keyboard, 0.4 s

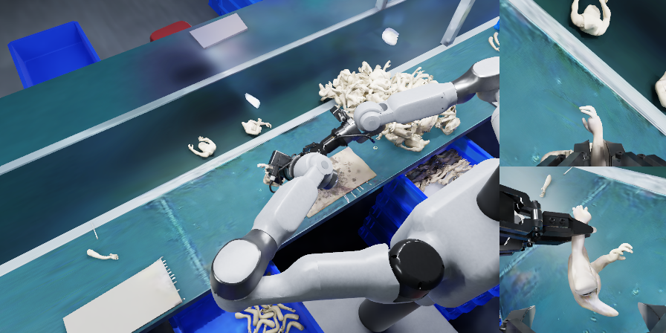R 132 1006 680, -79 49 -36, -8 51 86, 88. L 44 991 681, -36 74 57, 38 -44 81, 12. Camera 1137, -1 82 57, 100 2 0

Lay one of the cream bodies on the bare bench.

R> a33 f10 s7 i1 x27 L> x12
